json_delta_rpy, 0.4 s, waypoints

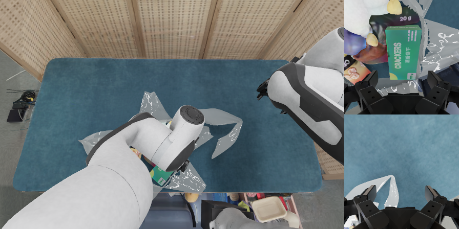R 440 -324 271, 0 0 -100, -52 -85 0, 85. L 224 34 122, -28 18 -94, -57 -82 1, 85. Camera 139 16 881, 35 2 -94, 8 -100 1

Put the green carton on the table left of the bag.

{"left": {"position": {"x": 2.4, "y": -3.1, "z": -0.9}, "rotation": {"roll": 0.4, "pitch": 0.2, "yaw": 0.2}}}
